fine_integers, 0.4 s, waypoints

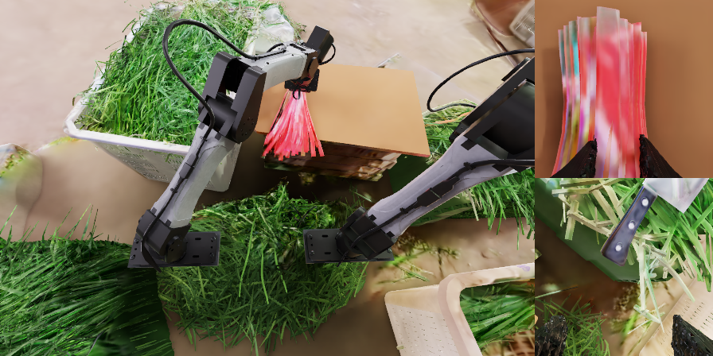R 227 -567 351, -3 -33 -94, -71 -66 25, 66. L 538 -139 310, 62 -8 -78, -15 -99 -1, 24. Camera -83 -8 840, 44 -2 -90, -2 -100 0
22749,-56664,35148,25930,-10895,1519,6555,53846,-13860,30973,29165,-2249,10362,2362

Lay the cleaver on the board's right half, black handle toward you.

25437,-62574,34496,24010,-16046,1908,6520,54539,-13889,30465,29052,-2416,10503,0
